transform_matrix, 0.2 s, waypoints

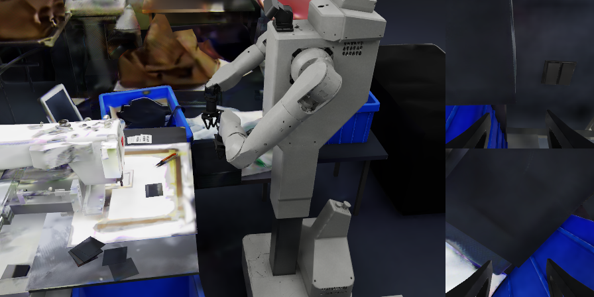R 336 -502 252, 6 21 -98, 64 74 20, 51. L 311 -275 221, 17 2 -99, -7 100 0, 51. Base. Head -8 55. Camera 481 1592 1540, -8 -82 -56, -99 10 0
right matrix: -0.762 0.644 0.063 0.336 0.641 0.738 0.209 -0.502 0.088 0.200 -0.976 0.252; gripper: 0.051
left matrix: -0.983 -0.068 0.171 0.311 -0.066 0.998 0.017 -0.275 -0.172 0.005 -0.985 0.221; gripper: 0.051
base: 0.000 0.000 0.000
head: -0.140 0.966

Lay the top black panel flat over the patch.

right matrix: -0.818 0.571 0.062 0.333 0.573 0.802 0.171 -0.513 0.049 0.175 -0.983 0.244; gripper: 0.052
left matrix: -0.979 -0.070 0.190 0.324 -0.067 0.998 0.020 -0.278 -0.190 0.006 -0.982 0.205; gripper: 0.052
head: -0.140 0.969
